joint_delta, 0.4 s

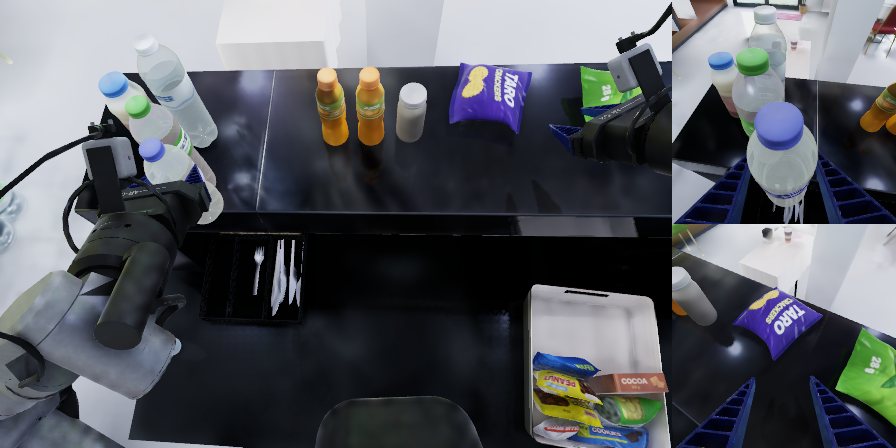R joints 12 -134 -31 -77 32 -54 66, 525 -325 526, 71 34 -62, 43 -90 0, 56. L joints -98 83 -28 -116 72 102 30, 451 248 589, 88 6 -47, 8 -100 2, 60. Camera 141 -10 1099, 39 7 -92, -4 -100 -9

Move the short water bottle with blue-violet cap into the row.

R500500500500500500500501 L426398396542417529448487
